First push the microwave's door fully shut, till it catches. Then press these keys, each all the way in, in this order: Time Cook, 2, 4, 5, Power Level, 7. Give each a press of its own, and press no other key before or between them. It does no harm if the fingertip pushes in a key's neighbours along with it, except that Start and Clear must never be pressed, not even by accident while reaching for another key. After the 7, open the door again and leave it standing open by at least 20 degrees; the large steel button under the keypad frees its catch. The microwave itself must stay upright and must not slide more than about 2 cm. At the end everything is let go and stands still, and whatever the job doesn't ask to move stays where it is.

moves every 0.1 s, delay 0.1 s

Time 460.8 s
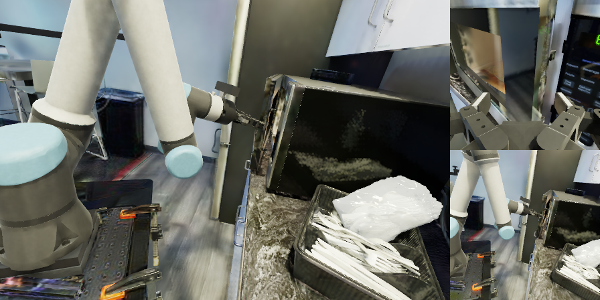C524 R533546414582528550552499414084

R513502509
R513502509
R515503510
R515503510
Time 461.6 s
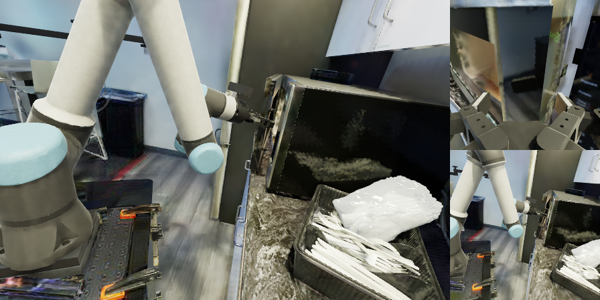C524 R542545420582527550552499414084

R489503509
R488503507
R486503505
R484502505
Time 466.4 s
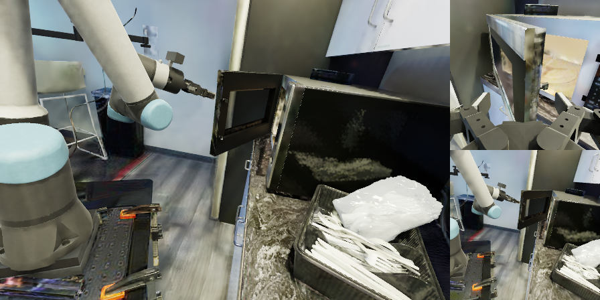C524 R491531430582528550552499414084

done
